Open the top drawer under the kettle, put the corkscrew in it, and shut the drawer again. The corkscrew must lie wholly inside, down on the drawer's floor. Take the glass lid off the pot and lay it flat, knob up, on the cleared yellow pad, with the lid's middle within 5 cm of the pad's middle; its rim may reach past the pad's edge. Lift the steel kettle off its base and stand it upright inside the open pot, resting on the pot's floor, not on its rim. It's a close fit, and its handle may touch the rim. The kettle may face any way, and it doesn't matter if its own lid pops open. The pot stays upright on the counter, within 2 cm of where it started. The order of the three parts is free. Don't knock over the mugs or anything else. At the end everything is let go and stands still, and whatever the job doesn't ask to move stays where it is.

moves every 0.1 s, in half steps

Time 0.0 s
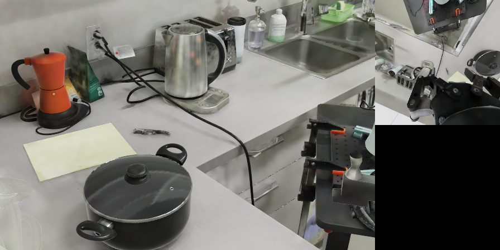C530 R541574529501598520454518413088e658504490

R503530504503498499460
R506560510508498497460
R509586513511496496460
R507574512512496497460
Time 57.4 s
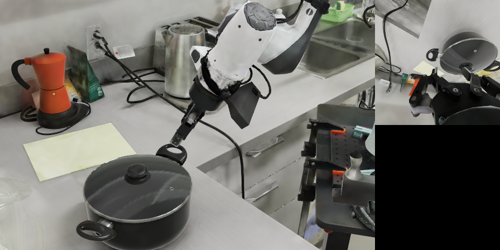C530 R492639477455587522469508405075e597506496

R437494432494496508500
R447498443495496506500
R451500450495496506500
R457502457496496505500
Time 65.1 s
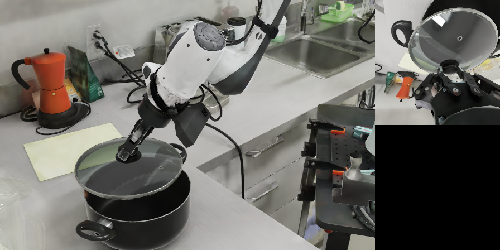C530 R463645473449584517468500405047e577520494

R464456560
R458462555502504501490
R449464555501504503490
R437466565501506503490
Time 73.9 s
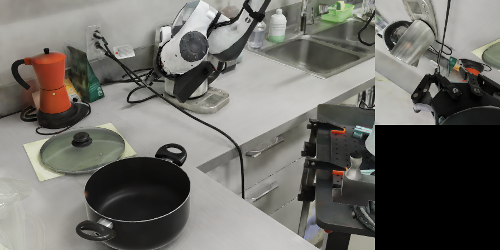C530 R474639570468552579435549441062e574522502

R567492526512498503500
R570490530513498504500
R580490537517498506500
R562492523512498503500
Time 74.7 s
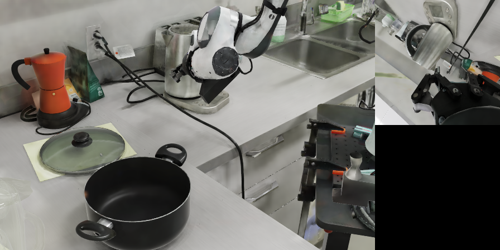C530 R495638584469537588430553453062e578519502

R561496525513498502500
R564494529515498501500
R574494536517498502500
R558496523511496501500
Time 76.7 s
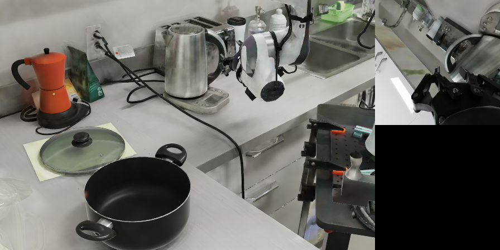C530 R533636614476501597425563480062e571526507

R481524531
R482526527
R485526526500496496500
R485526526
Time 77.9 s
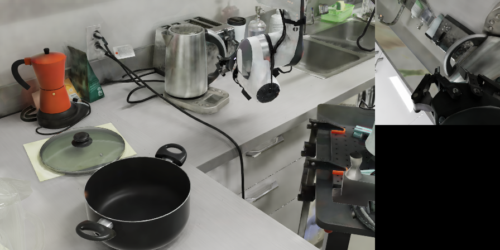C530 R531639620474499597426564481062e567531510

R496512505
R496506503
hold
hold
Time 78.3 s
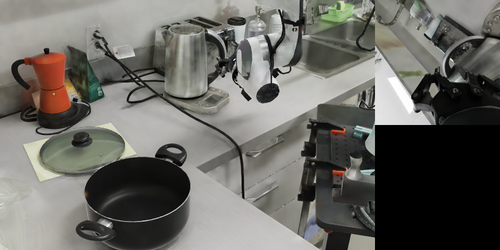C530 R531640620474500597426564480062e567531511

hold
hold
hold
hold
R497498521501502498487
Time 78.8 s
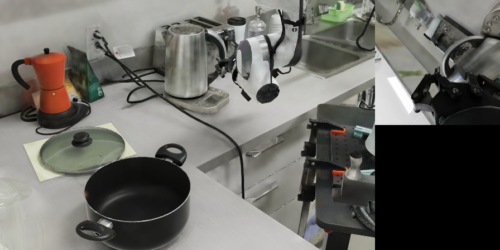C530 R530640620474500597426565480061e567532512

R489498541500502500487
R484498561500502500490
R483504572
R488508556
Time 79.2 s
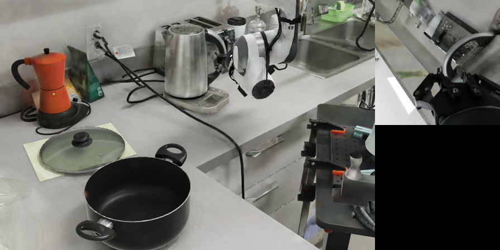C530 R529639626474499597426564481049e566533515

R487510549
R486510542
R487510531e497512521
R489508532e498510521
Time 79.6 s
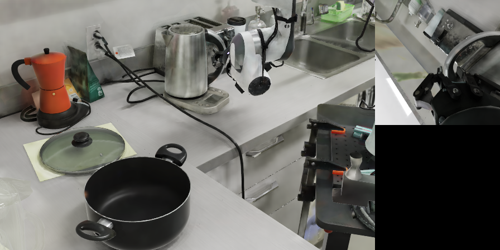C530 R527639633475498597426564482049e566535518

R490510531
R491510527
R491512518
R492512516
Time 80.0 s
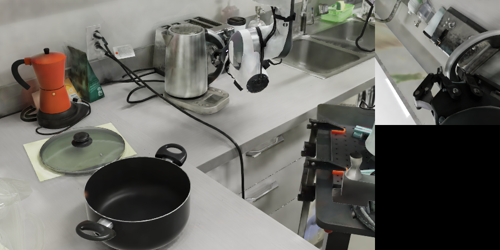C530 R526638637475498597426565482049e566536520

R490512515
R491512518
R490512520
R492512516
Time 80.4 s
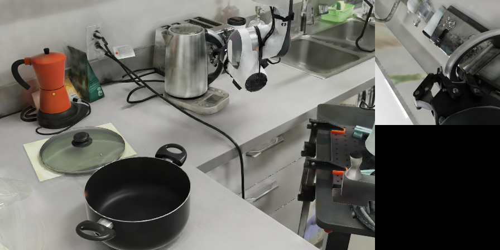C530 R526639639475498597426565482049e565537521

R495512511
R495512506
R496510503
R497510501
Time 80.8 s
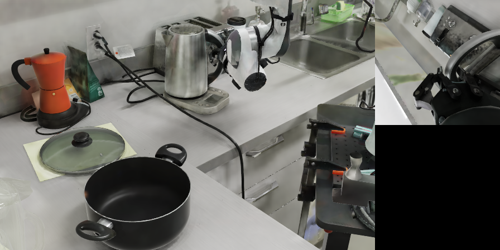C530 R525639641475498597426565482049e565537522

R497510501
R497508501
R499504502
hold
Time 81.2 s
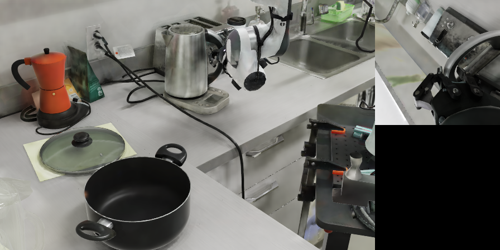C530 R525640641475500597426565481049e565537522

hold
hold
hold
R500500500500500500460
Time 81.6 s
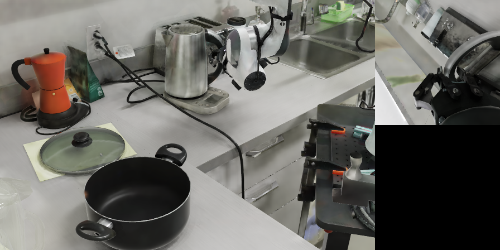C530 R525640641475500597426565481048e565537522

R500500500500500500460
R500500500502500501460
R500500500502500501464
R499500497500498500468
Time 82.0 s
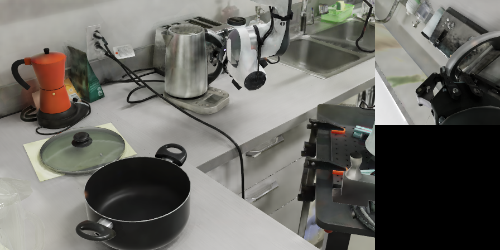C530 R525640641475500597426565481033e565537522

R499500497500498500468
R499500497500498500468
R499500497
R499500497
R499500497
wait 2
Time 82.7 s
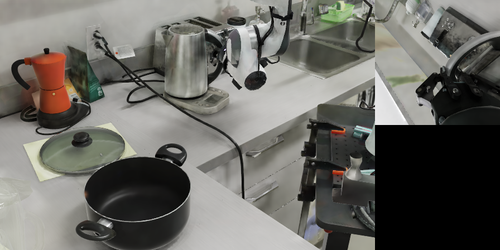C530 R525640641474500597426565480033e565537522

hold
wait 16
R500474500
R500446500
R501416498
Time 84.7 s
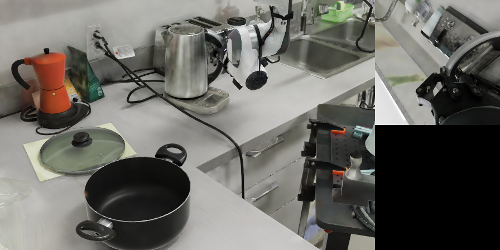C530 R525640641473500596427565480033e565537522

R501388498
R506356496502504505490
R516330494502508510490
R523348502502510514490
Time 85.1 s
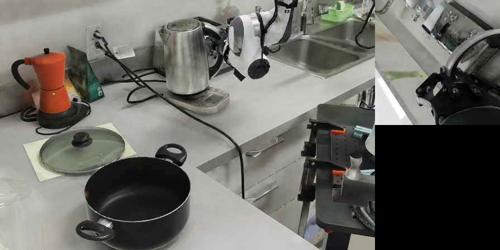C530 R523632638471503596430568477034e569530519

R527336500503508517490
R526326497504508520490
R521348502505508518490
R512348479504504520490e631406497
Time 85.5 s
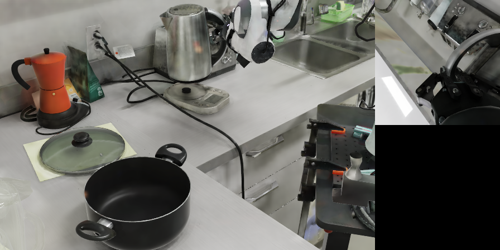C530 R525618634472503596429566477034e581518516

R506348456502500519490e645406495
R495364437503496517490
R489378426505494518490
R486394424507494517490
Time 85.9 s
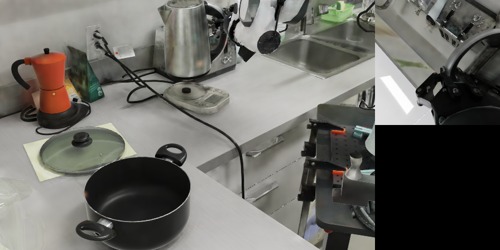C530 R524611625468506594429565472034e592510514

R485404426510494516490
R480410430510494516490
R480412435512496517490
R480410437511496519490
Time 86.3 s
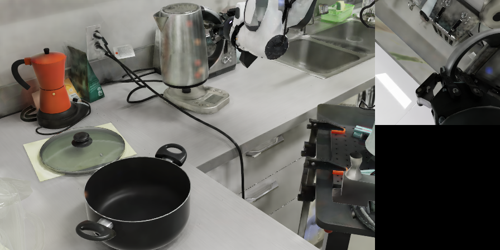C530 R519611607459507591433565465034e599506511

R479408439511498519490
R478408440509498518490
R480408441509500518490
R481410439508500520490
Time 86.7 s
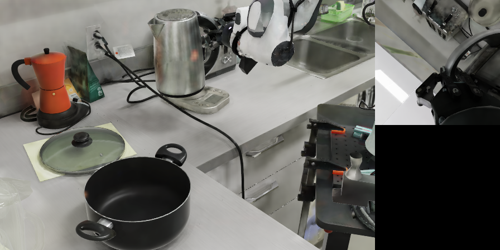C530 R515610593451507587436565459034e602504509

R480410441508500520490
R480412441508500520490
R478412440506502519490
R477412442506502519490
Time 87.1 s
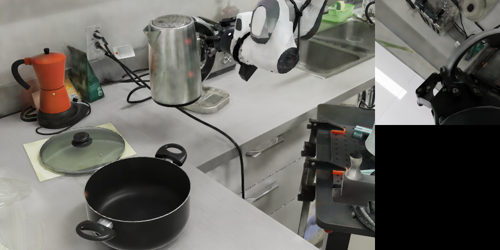C530 R511610579445507584439565455034e604503507

R475412441506502519490
R474412439506500519490
R475414441506500519490
R473414440506500519490
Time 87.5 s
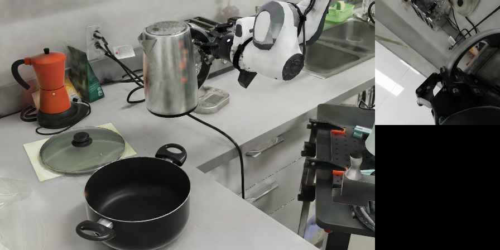C530 R507610565440507579442565451034e606503504

R473414440506500521490
R472414442504502520490
R471414441504502520490
R470416439504500520490
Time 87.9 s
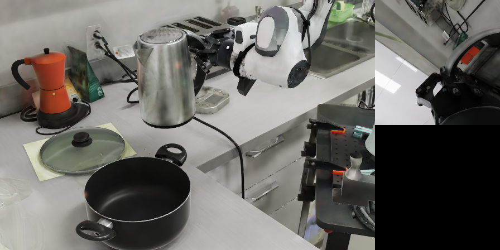C530 R503610553435506576445565447034e606503502

R467416440504500520490
R467416440504500520490
R465416439504500520490
R463416440504502520490
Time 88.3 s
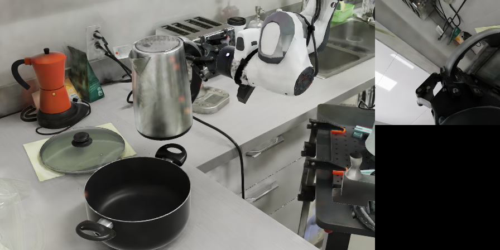C530 R500610540430506571449564443034e606503499

R459418438502502519490
R455420436502502519490
R453420437502500519490
R449422435502500519490
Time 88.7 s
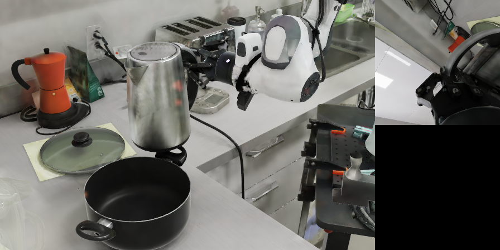C530 R496609524424506565453564439034e607503496

R447426434502500519490
R447428434502502519490
R446430434502502519490
R445430431500502518490
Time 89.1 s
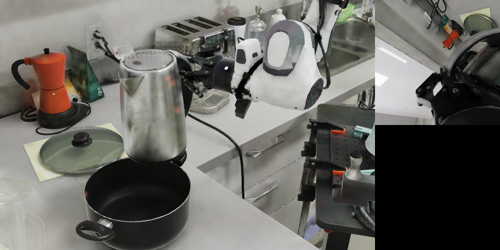C530 R492609511420506560457564436034e606503493

R445432431500502518490
R443430430500500518490
R443432430500500518490
R445432435498502519490
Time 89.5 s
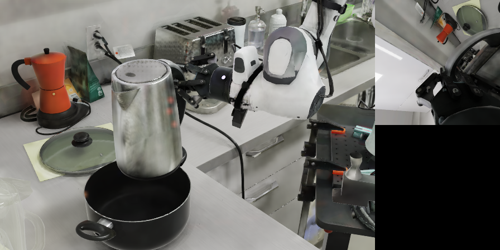C530 R488609497416505554462565434034e603505489

R452432457498506519490
R454432467498506517490
R457432475498508517490
R459430478497508516490
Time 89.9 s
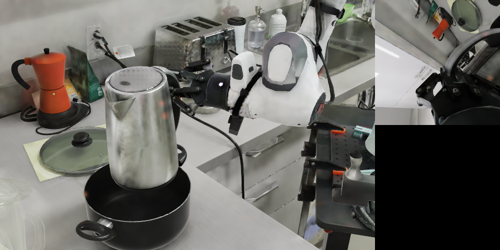C530 R485609489414505550464564432034e602506486

R460430481497508516490
R463430484497510516490
R465432490497510516490
R466434492497510516490
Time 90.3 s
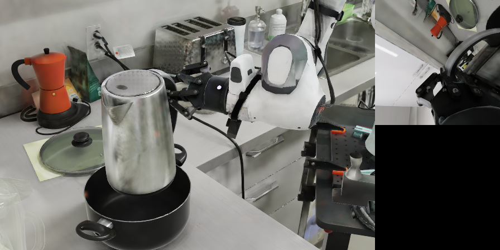C530 R483609484413505548466565432034e601507485

R467434495497510516490
R467432495497510516490e499498511
R469432496495510515490e499498511
R469430505495512515490
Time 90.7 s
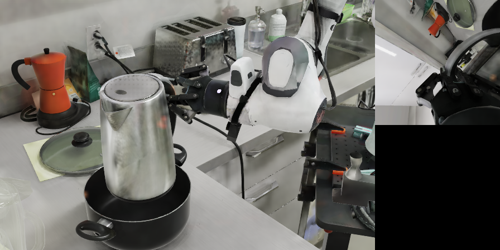C530 R483609481412505547467564431034e600507484

R469428514497514516490
R470428521497514516490
R472430522497514516490
R472430522497514516490
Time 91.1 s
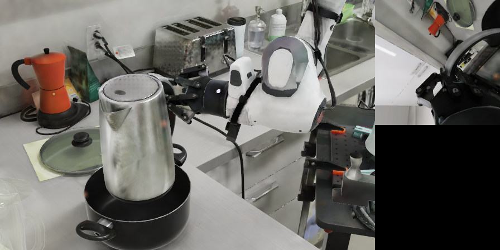C530 R482609481412505547467564431034e600507485

R473430520497514516490
R476438517496512513490
R484456510497508510490
R496476505497504505490
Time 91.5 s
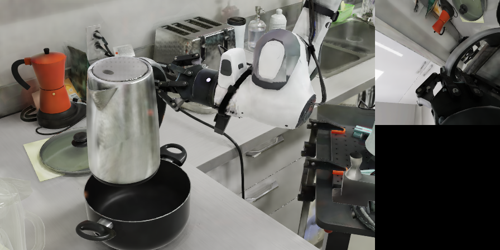C530 R478601483415500552458561432034e600507485

R504490500
R507500499
R507502499
R506502501
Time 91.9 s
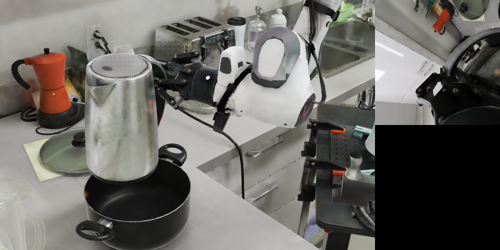C530 R478600482415500553458560432034e600507485

R505502503
R505502503
R504500502
hold
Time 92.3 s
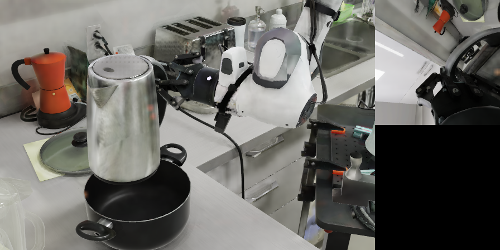C530 R479601483415500553458561432034e600507486

hold
hold
hold
hold
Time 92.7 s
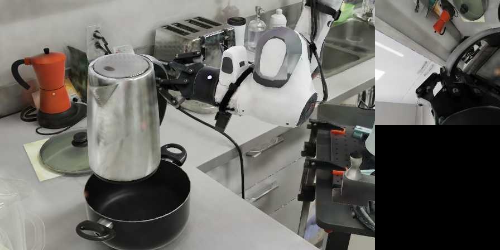C530 R479600483415500553458560432034e600507486

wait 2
R497524496501500498490
R496546494500500496490
R495568491501500494490
R493586488502502492490
R491600487
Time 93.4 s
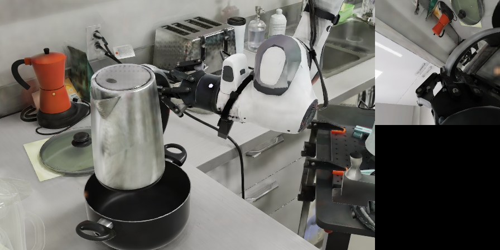C530 R480607483415502552461563433034e597509484

R489604486
R486606487
R486604489
R485604490
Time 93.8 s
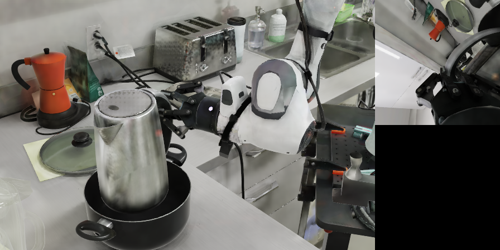C530 R481618482415504552462564433034e591513480

R484604492
R486580493
R487572494
R490566493
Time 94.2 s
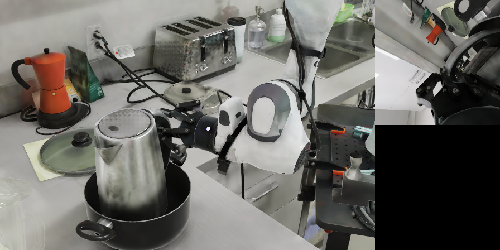C530 R480631482415504553462564434034e583521475

R490550493
R492550494
R493550497
R495542497
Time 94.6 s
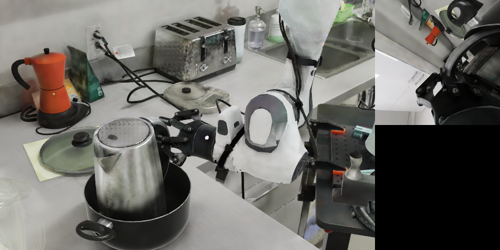C530 R479635482415504553461564433034e580524473

R496542498
R498542499
R499542497
R499536497
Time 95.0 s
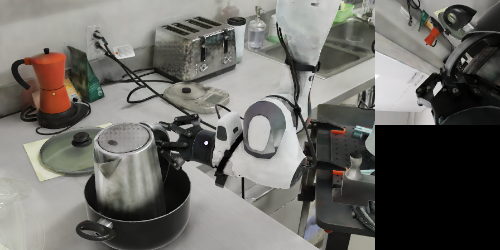C530 R479639482415504553461564433034e578527472

R499536497
R498536499
R498538499
R500540500
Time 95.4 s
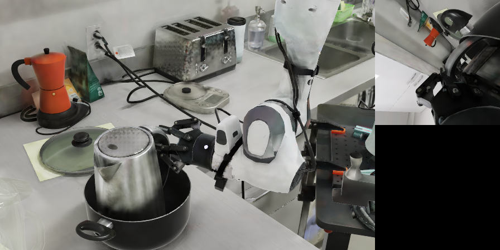C530 R479640482415504553461564433034e577528472

R500534500
R500530500
R501528498
R501528498
R501528498
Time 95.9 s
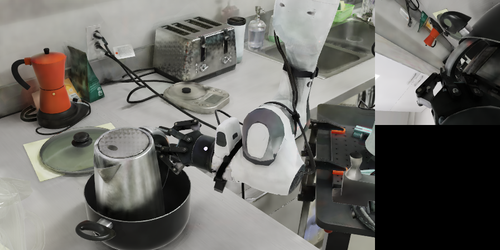C530 R479641482416503553461563434034e576529471

R501528498
R501526498
R499524497
R499520497
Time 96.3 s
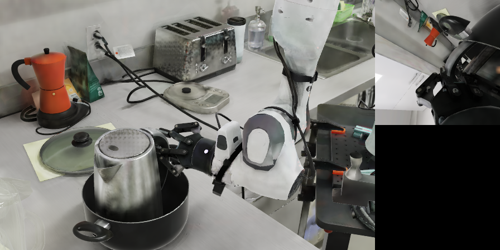C530 R479642482416501554459562433034e575531470

R501520498
R503518499
R504518500501500494490
R504518502501500494490
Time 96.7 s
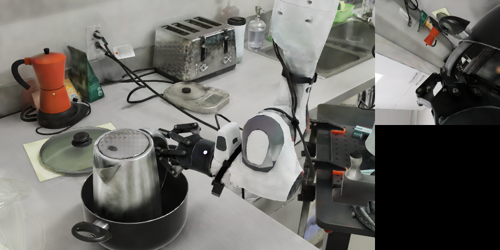C530 R478642481415501553458562433034e575532470

R504518502501500494520
R504518502501500494520
R504518502501500494520
R505516503501500494514
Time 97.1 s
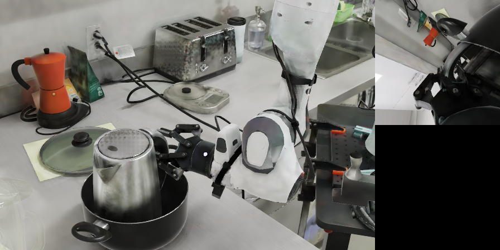C530 R478644481415501553459562433051e575532469

R504510506500500496505
R504502506
R502498505
R502496505
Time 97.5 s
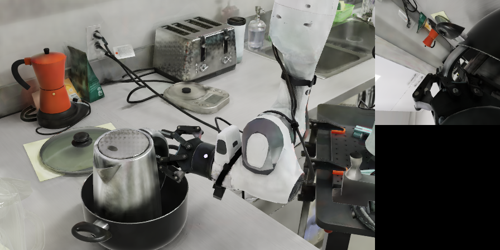C530 R479645481415502553460562433054e575532469

R501496503
R501494503
R502494501
R502494501
R524494487
R549494473
R571492459
R588486452
R592462452
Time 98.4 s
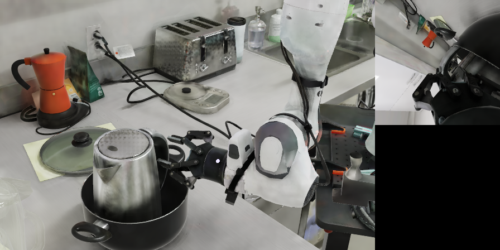C530 R485646476415505552462563432054e577531468

R591442455
R582414464
R573394473
R553412488
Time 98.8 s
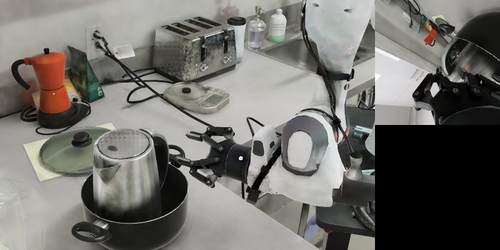C530 R495639468415505552462562432054e584525466

R538436500
R524464510
R519484511
R515492510
